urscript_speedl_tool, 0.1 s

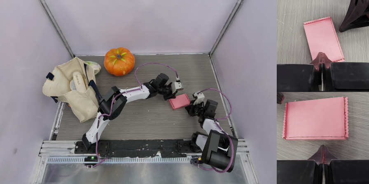R 308 932 416, -35 54 76, 93 15 32, 0. L 222 878 469, 87 49 3, 5 -2 -100, 0. Camera 962, -2 87 50, 100 2 0

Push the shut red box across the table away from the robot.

speedl(in_tool([0.000, 0.000, 0.000, 0.00, 0.00, 0.00]), a=5) # right
rq_move(255) # right
speedl(in_tool([-0.009, -0.002, 0.008, 0.00, 0.00, 0.00]), a=5) # left
rq_move(255) # left
